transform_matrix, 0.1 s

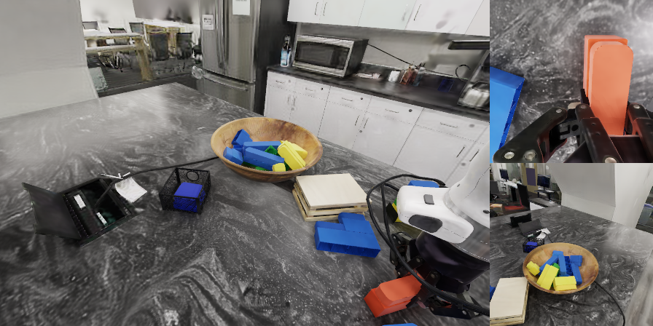R 270 178 28, 1 0 -100, -73 68 0, 29. Camera 427 496 428, 43 -69 -58, -83 -56 4
matrix: -0.678 -0.735 0.007 0.270 -0.735 0.678 0.000 0.178 -0.005 -0.005 -1.000 0.028; gripper: 0.029

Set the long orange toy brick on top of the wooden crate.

matrix: -0.683 -0.730 0.000 0.270 -0.730 0.683 -0.004 0.178 0.003 -0.003 -1.000 0.036; gripper: 0.000
